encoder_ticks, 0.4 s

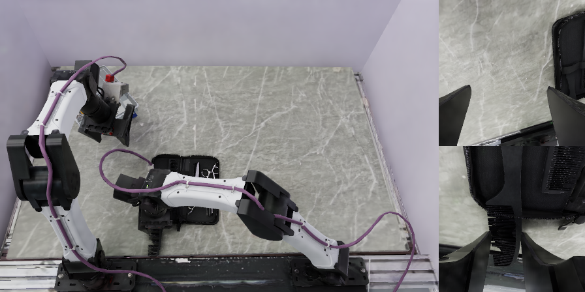R joints 73 135 112 -58 4 71, 123 162 27, 11 12 -99, 4 -99 -12, 34. L joints 2 108 91 -65 13 16, 356 288 121, 16 -22 -96, -27 -95 17, 88. Camera -167 25 960, 51 -4 -86, -2 -100 4
2878,3587,3320,1388,2092,2851,34,2071,3272,3080,1312,2192,2226,88

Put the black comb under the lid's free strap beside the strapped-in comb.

2845,3650,3433,1311,2101,2849,0,2071,3272,3080,1312,2192,2226,88
